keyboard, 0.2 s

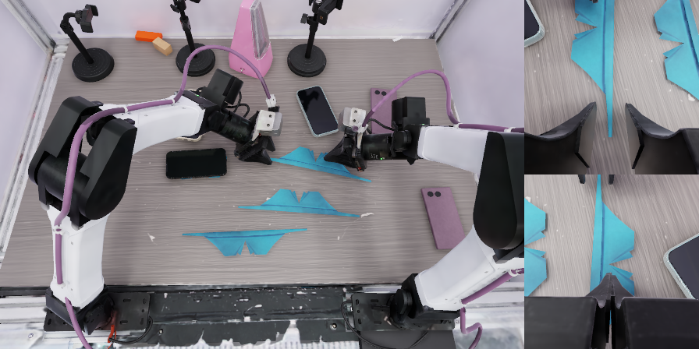R 170 670 325, -87 46 18, 20 0 98, 0. L 28 675 334, 84 51 -18, -20 -3 -98, 33. Camera 709, 1 92 38, 100 -1 0

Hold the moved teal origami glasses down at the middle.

R> a1 f3 j2 L> x1
